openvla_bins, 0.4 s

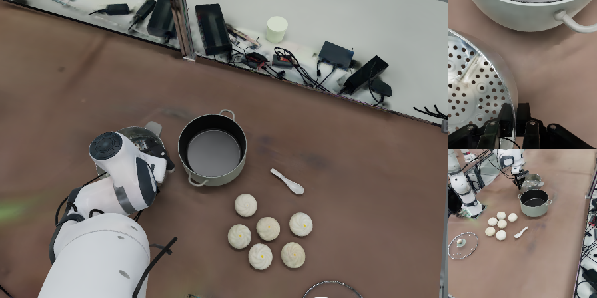R -243 123 861, 1 36 93, 65 71 -28, 3. Camera 953, -1 -36 -93

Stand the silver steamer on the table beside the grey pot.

128 132 138 128 128 128 0
